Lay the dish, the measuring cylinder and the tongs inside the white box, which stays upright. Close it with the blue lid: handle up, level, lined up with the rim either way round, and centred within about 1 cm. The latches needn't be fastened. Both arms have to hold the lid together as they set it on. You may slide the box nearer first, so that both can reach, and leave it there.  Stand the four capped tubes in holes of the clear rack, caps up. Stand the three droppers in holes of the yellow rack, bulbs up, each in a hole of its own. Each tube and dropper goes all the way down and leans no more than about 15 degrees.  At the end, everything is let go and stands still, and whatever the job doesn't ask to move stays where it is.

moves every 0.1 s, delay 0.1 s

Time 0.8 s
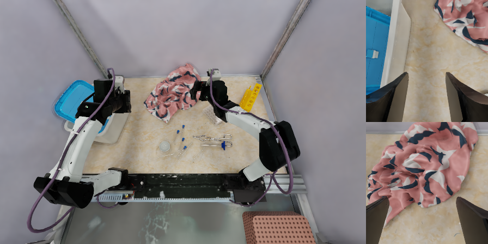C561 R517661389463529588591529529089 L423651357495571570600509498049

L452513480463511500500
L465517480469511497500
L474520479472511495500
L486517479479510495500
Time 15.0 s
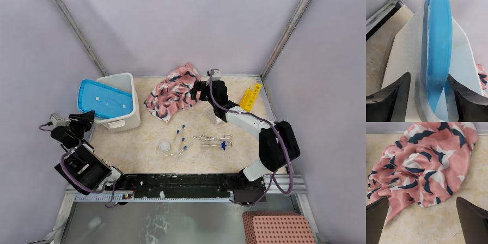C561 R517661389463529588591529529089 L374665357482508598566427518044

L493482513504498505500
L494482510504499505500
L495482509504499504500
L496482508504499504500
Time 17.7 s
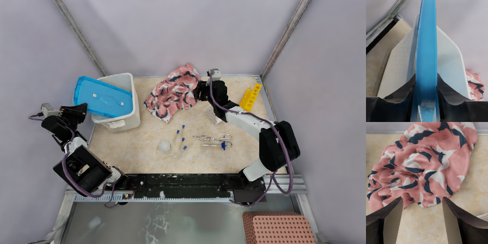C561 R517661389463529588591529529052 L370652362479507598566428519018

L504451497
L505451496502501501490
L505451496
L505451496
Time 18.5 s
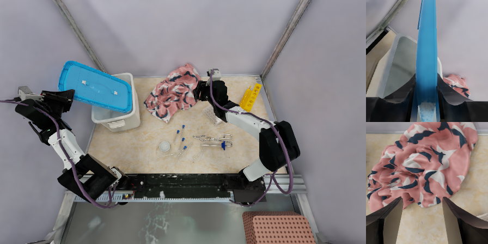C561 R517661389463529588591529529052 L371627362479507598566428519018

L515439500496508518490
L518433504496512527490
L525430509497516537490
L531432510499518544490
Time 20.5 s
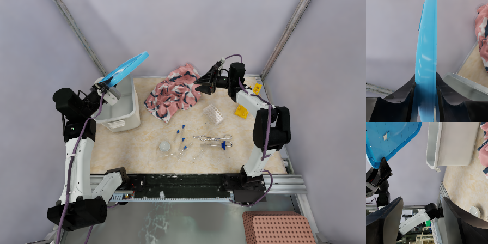C561 R512643382404510528513599510052 L431613362556496583546585474018

R494473484493480510500 L551526479544521529490
R495477486496484507500 L549529479539521525490
R498483490498489504500 L541522481535518521490
R498487494500493502500 L534516483533515518490
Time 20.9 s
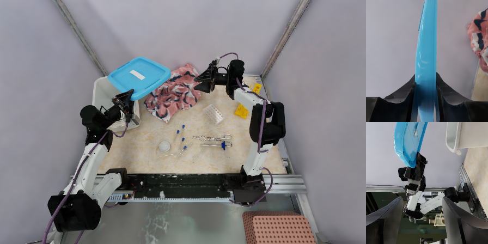C561 R511638380401501512502600501052 L447630359575492566521597488018

R498491496501495501500 L524504485530510514490
R498493497501496501500 L517496487527507511490
R498494498501497501500 L509488489522504508490
R498494499502497500500 L504486491518502505490
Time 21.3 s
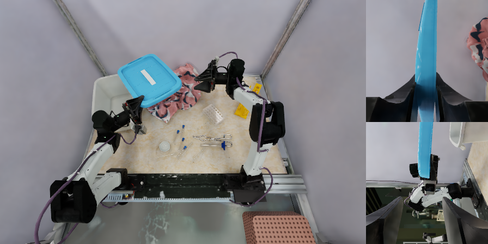C561 R511636379400500508500600499052 L455637356583491555510599502018

R498495499 L502489493514501504490
R498497499 L501492494511501503490
R498501499 L501495494509501503490
R498504499 L501496495508501503490
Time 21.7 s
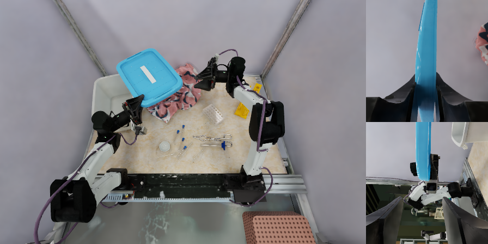C561 R511634379400500506500600503052 L455635356584489554508599509018

R499503499 L500496495507500502490
R499502500 L500497497506500501490
L499497498504500501490
L499497499
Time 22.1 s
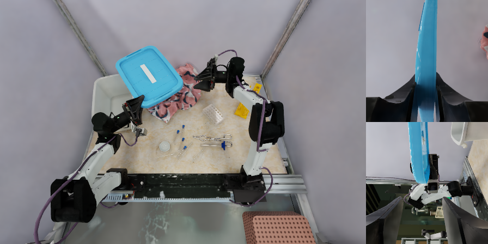C561 R511635378400500506500600501052 L455635354584487552506599514018

hold
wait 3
R496499503501508501500
R492497506503516501500
R481494487507518501500
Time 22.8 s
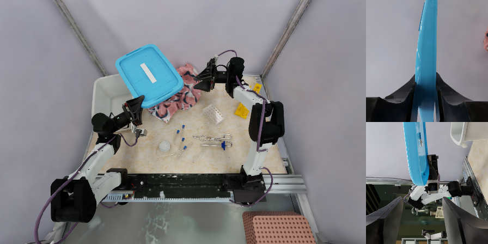C561 R510636379400501507501600501052 L456634354585487551505598516018

R474485467511519501500
R467474467515515501500
R464468480517512502500
R466476503514511503500
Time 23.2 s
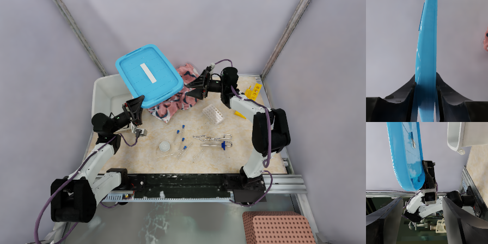C561 R500636369402502518502600503052 L456634354585487551505599516018

R468490515508510502500
R473491519506508502500
R476491519505507502500
R484492515504506502500 L500498500
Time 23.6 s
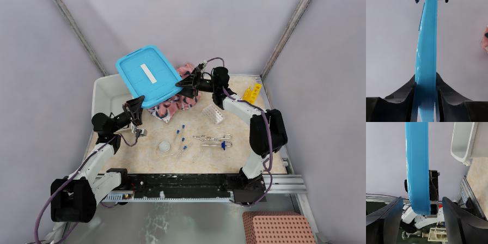C561 R489634370402500522502600509052 L456635354585487552505599515018

R490493512503505501500 L500498500
R496494509503504501500 L500498500
R499494508503504501500 L500498500
R501496506502503501500 L500498500
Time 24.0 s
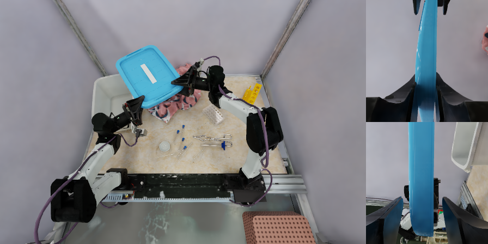C561 R486633372403499524502599510052 L456635354585487552505599515018

R501496505502503501500 L500498500
R501496504502503501500 L500498500
R501496504502503501500 L500498500
R501496504 L500498500
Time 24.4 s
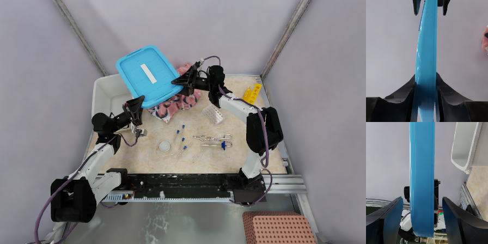C561 R486633372403499525502599510052 L456635354585487552505599515018

R501496502 L500498501
R501496501 L500498501
R500496500 L500498501
R500497500
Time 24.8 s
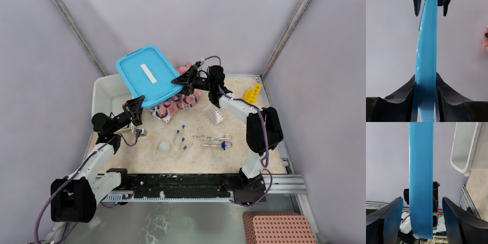C561 R486633373404499527502599511052 L456634354585487551505599515018

R500497499
R500498499
hold
hold
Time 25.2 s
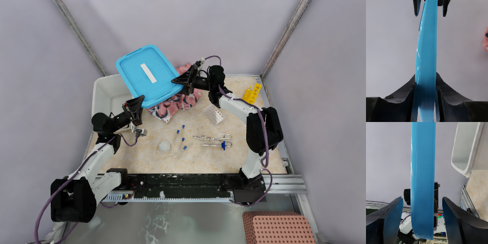C561 R486632373404498527501599512052 L456634354585487551505599516018

R500500499500499500460
R500500499500499500460
R500500499500499500460
R500500499500499500483
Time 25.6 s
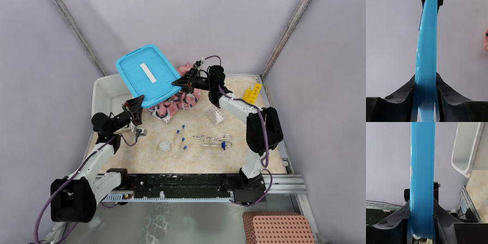C561 R486632373404498527501599512017 L456634354585487552505599516018

R500500499500499500484
R500500499500499500484
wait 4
L500501500499500500532
L499501500499500500532
L500501500499500500529
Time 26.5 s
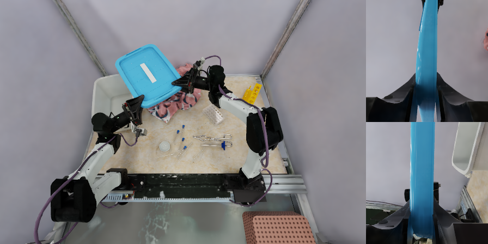C561 R486632373404498527501599512017 L456633354585486552505598517033

L500505500
L501506499
L500506500
L500506500
L497504496498501499500
L494502493499503499500
L483505488499502498500
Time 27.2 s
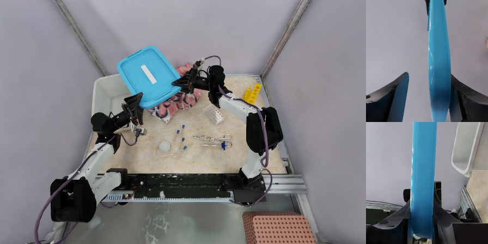C561 R486632373404498527501599512017 L456633354585486551506598518049

L471508485498500498500
L468525483488499496500
R501500502 L473539481477500494500
R508500504501504500490 L488551482467499489500
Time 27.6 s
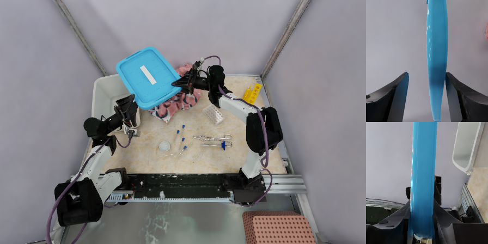C561 R486632373403498525501599511017 L446634352582485556507599516049

R514499505500506500490 L499561484459496485500
R536498506499511500490 L506573488451491484500
R556498506498516501490 L505583493446485484500
R576492507499522502490 L506587493442481485500
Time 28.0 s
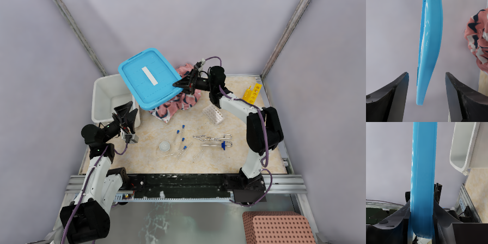C561 R489635374404500528503600509017 L445640346578491562516599495049

R584480506502525504490 L506589491440479487500
R584474504504526505490 L507585486438478489500
R581476502504526505490 L507574482440477491500
R580481503503526506490 L509562477443476493500
